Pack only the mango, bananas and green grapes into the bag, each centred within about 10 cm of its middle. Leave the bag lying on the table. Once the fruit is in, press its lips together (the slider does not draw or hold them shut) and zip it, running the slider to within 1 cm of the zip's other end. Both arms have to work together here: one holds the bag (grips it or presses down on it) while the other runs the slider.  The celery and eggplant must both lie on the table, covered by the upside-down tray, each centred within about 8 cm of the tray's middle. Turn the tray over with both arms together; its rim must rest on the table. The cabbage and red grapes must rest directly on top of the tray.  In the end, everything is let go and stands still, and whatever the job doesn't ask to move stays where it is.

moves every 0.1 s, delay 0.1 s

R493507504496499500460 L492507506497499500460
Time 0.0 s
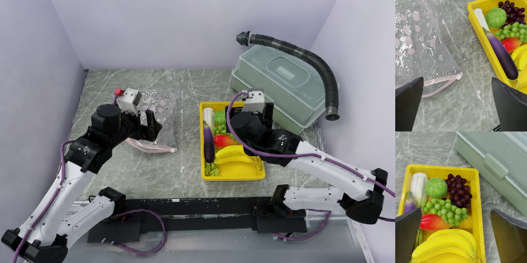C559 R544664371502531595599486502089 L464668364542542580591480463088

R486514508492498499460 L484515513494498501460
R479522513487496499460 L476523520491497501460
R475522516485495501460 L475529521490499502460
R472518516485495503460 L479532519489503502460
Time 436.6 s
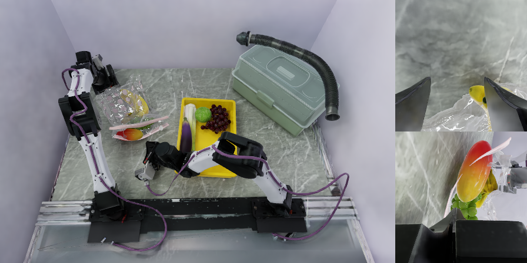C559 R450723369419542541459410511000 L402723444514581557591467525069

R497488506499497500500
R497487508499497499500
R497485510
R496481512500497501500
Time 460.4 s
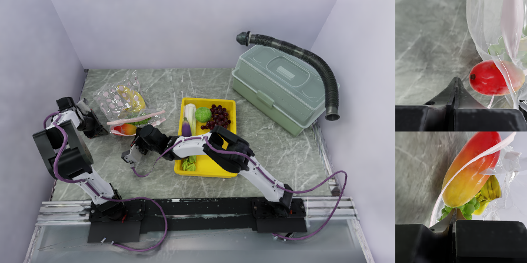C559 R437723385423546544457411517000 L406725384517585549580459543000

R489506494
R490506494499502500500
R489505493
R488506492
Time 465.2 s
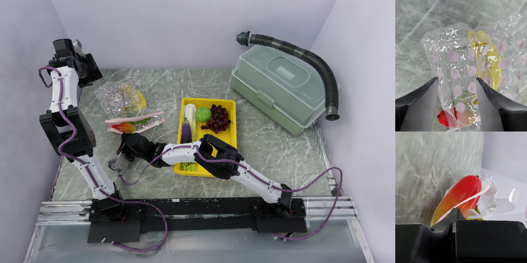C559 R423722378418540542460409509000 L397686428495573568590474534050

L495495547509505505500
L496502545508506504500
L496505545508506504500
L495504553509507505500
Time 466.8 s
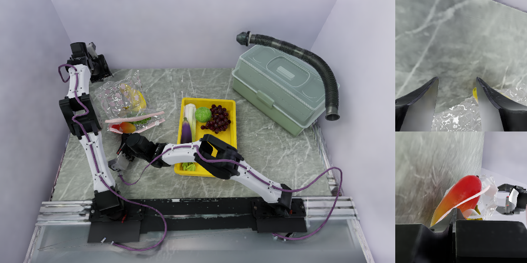C559 R423722378418540542460409509000 L395716454504574567592472525050

L499517510501500500500
L499518507500500500500
L500517506499500500500
L500514505499499500500
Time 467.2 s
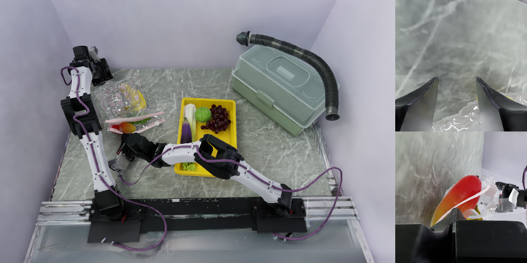C559 R423722378418540542460409509000 L395721454506575565592471525050

L499512505
L501510503499499500500
L502508501
L503509498498499499500
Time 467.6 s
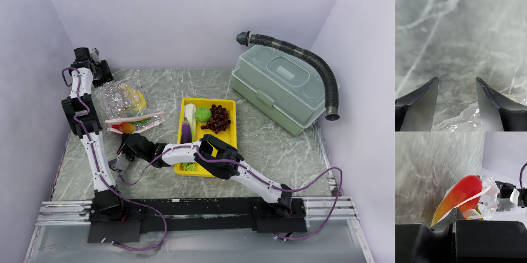C559 R423722377418540542460409509000 L395722454506576565592471526050

L504510496497499499500
L503505498
L502503500
L502503500
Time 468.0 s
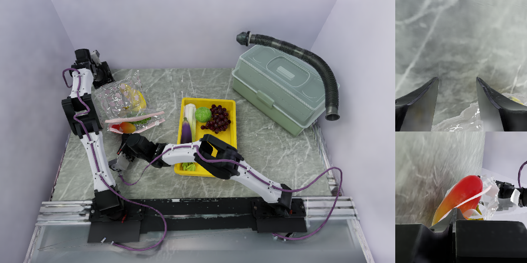C559 R423722377418540542460409509000 L396724453507577563592470526050

L502502500
L502502500
L502502500
L502502500
L502502500
L501502501
hold
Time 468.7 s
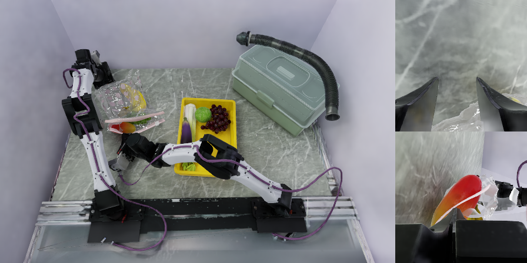C559 R423722377418540542460409509000 L396725453507577563591470527050

hold
hold
L498501500
L498501499
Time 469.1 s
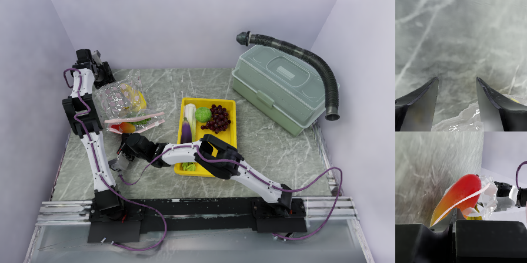C559 R423722377418540542460409509000 L397725453507577563592470527050

L498501499
L498501499
L498501499
hold
hold
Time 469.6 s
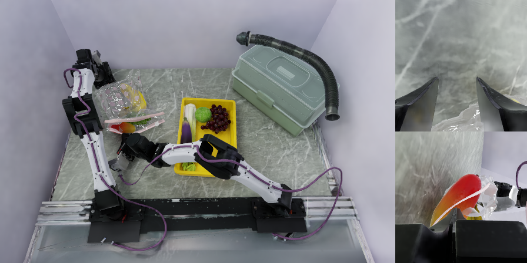C559 R423722377418540542460409509000 L396725453507578563592470527050

hold
R499502503500501501500
R497502505
R497502505
R495503507501501502500
R493503509
R493503509
R492505511501502502500
R494511513501503501500
R495516511
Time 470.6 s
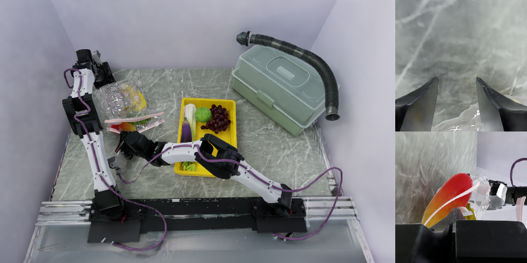C559 R421717379417536542464407508000 L396725453506578563592471527050

R496522512500503499500
R497526513500503498500
R497526513500503498500
R497525514500504498500
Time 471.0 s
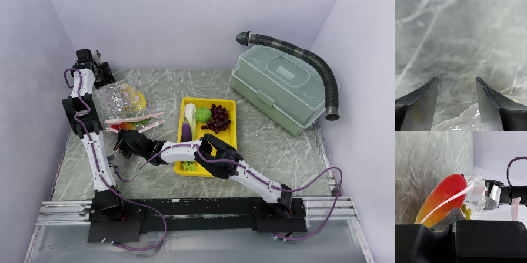C559 R420718380417535543465407508000 L396725453506578563592471527050

R498524515500504499500
R498523513500504498500
R500523510499503498500
R500523508499503498500
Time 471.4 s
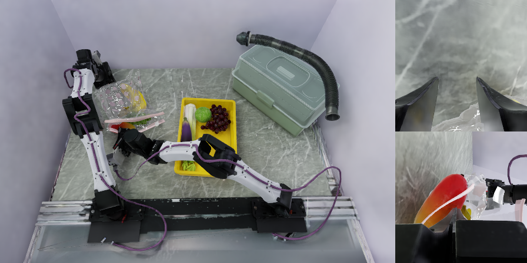C559 R419718382417534544466406508000 L396725453506578563592471527050

R500522507499503498500
R500522507499503498500
R500522507499502497500
R501523505499502497500
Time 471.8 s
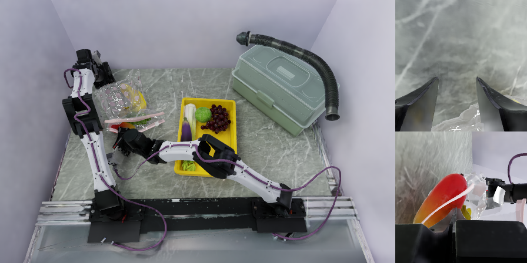C559 R419719383417533545467406508000 L396725453506578563592471527050

R503520504499501497500
R504520503499501496500
R505519502498501496500
R505518502498501496500
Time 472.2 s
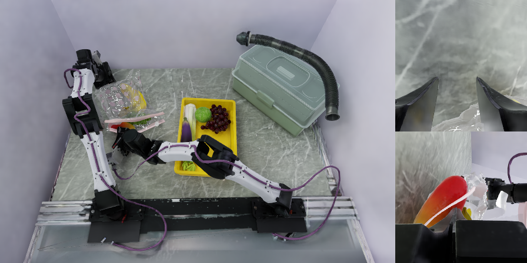C559 R418719383417532546468406508000 L396725453506578563592470527050

R505518501498501495500
R505518501498501495500
R508514497498501495500
R510509493498500495500
R513506489498501495500
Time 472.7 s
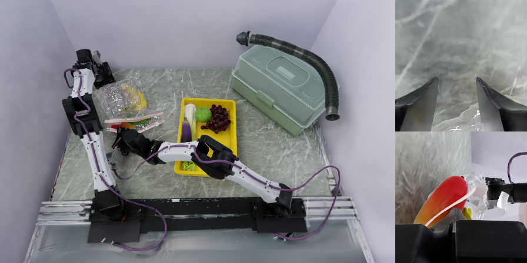C559 R418719384417532546468405508000 L396725453506578563592470527050

R516503486498501495500
R522502483497502493500
R526500482496504494500
R529497484496506495500
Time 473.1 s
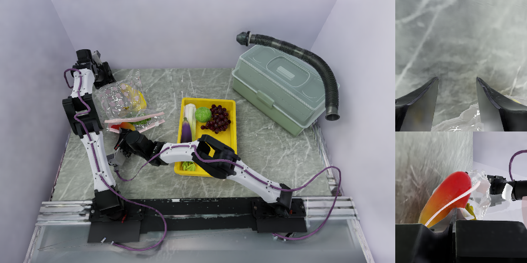C559 R422722381418535546465407509000 L396725453506578563592470527050

R529488488496508498500
R521481491498506500500
R518481494498505501500
R516480496499504502500
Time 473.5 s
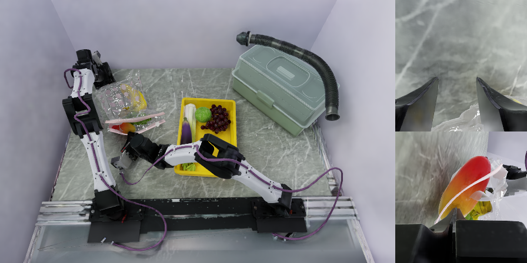C559 R429724381423539551463408514000 L397725453507578562592470527050

R516480497499504502500
R512480495499502502500 L500499501
R511480496500502503500 L500499502
R511480497500502503500 L500499502
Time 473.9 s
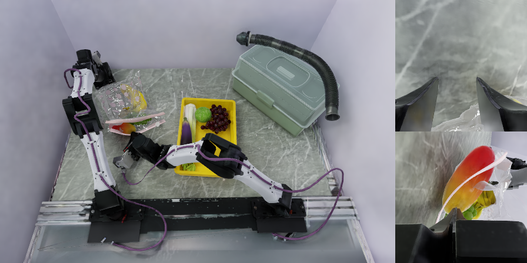C559 R432724381425539553464408517000 L397725453507578562592470527050

R512479498500503503500 L499499502
R513480499499503503500 L499498502
R513480500499503503500 L499498502
R511480500500502503500 L500498502
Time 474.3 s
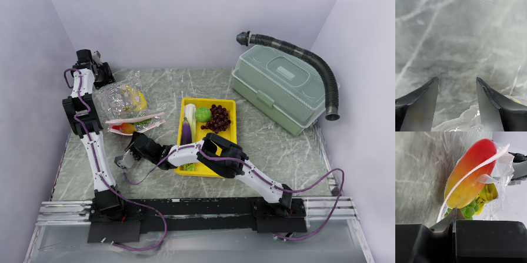C559 R435723381426539554465408518000 L397725453507578562592470527050

R508479499 L500498502
R506479497 L500498502
R505479497 L499499502
R505479497 L499499502
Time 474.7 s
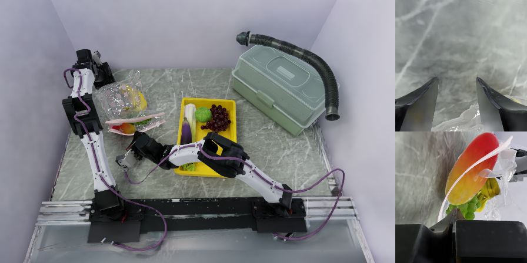C559 R436724382426539555465408519000 L397725452507578562591470528050

R504479497 L499500502
R503479497 L500500502
R499480497 L499500503
R497481498501499503500 L499500503
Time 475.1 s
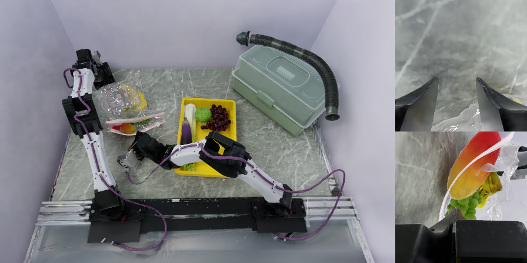C559 R438723382427541555464409520000 L397725452507578562591470528050

R495482499501499504500 L499500503
R495485499501499504500 L500500503
R495490499501499503500 L500500503
R495495499 L499500503
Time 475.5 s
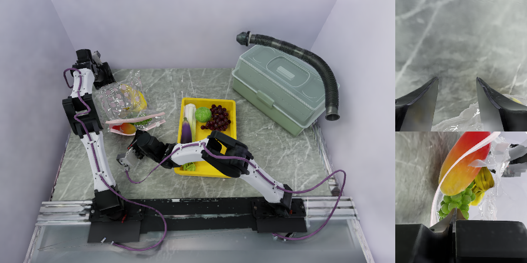C559 R438719382427539556466408520000 L397725452507578562591470528050

R496497499 L499500503
R496497500 L499500503
R496497500 L500500503
R497497500
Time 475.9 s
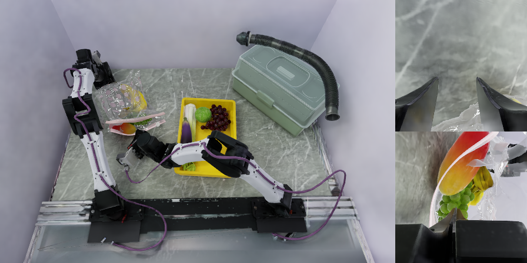C559 R438719382427539556466408520000 L397725453507578562591470527050

R497497500
R497498500
R498499500
hold
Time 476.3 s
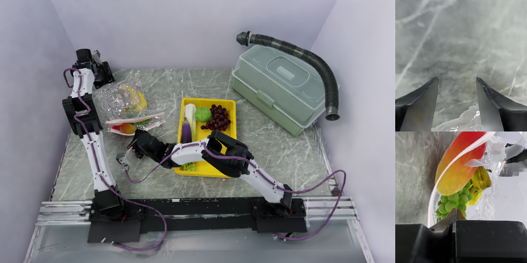C559 R438719382426538556467408519000 L396724453506578563592470527050

hold
hold
hold
hold
hold
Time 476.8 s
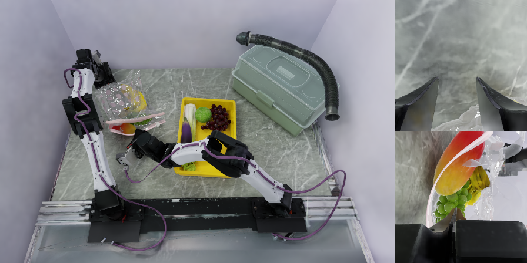C559 R438718382426538556467407519000 L396725453506578563592470527050

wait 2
R500502500
L498489503504500501500
R500502500 L496479507507500503500
R500503500 L496468509510500505460
R500503500 L497458509511501506460
